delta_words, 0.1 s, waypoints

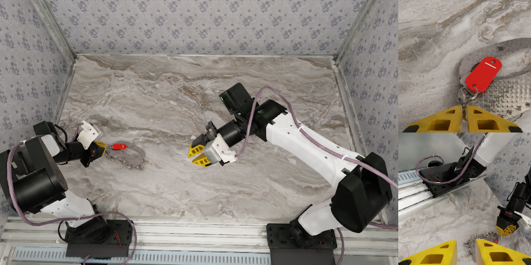R -25 673 310, -83 40 -38, -55 -60 57, 14. L -343 876 447, 53 69 49, 69 -3 -72, 1. Camera 925, -1 87 50, 100 1 0

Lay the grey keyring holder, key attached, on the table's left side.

R up 1 tipaway 0 open 1 L left 1 down 16 near 5 cw 1 tipleft 1 close 1
